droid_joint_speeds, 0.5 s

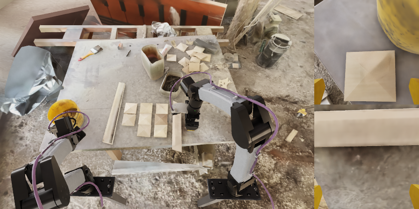R joints 27 109 80 -59 -3 -60, 311 -142 73, -1 6 -100, 100 -6 -2, 93. L joints 23 65 18 -11 -20 -25, 200 455 40, 33 50 -80, 81 -58 -3, 90. Camera -121 -6 843, 56 3 -83, 2 -100 -2

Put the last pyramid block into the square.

[0.00, 0.00, 0.00, 0.00, 0.00, 0.00, 0.00, -0.01, 0.02, 0.00, 0.01, -0.02, -0.01, 0.02]
